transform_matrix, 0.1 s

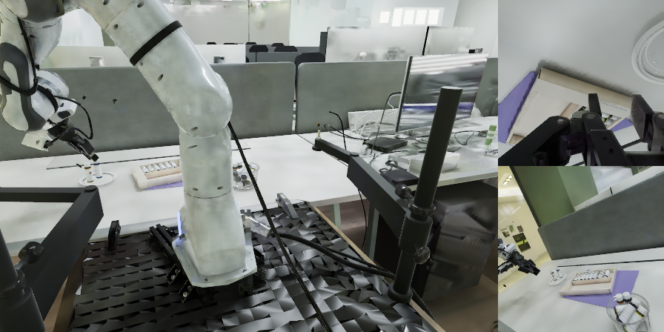R 507 308 145, 27 -45 -85, 81 58 -5, 26. Camera -618 106 525, 88 -29 -38, -31 -95 0
matrix: -0.516 0.814 0.268 0.507 0.677 0.579 -0.454 0.308 -0.525 -0.053 -0.849 0.145; gripper: 0.026

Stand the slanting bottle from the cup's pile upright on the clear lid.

matrix: -0.578 0.792 0.196 0.478 0.696 0.604 -0.387 0.260 -0.425 -0.087 -0.901 0.157
